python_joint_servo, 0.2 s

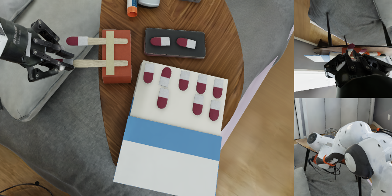R joints 71 2 -90 -127 -48 136 96, 527 -288 49, 10 -62 -78, 99 15 1, 24. Camera 299 -480 629, 27 0 -96, 10 -99 3
arm.servo_j([1.231, 0.043, -1.574, -2.222, -0.841, 2.380, 1.674])
arm.gripper.move(0.024)

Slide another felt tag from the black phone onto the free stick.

arm.servo_j([1.213, 0.046, -1.560, -2.220, -0.829, 2.387, 1.662])
arm.gripper.move(0.000)
